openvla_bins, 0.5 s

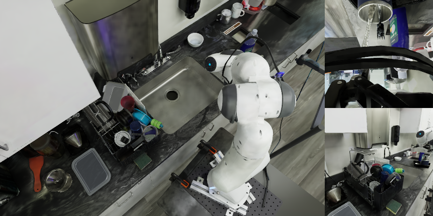R 429 -293 1263, 61 -27 74, -67 -68 30, 84. Camera 1251, -1 -45 -89

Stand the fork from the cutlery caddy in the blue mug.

128 128 127 128 129 128 255
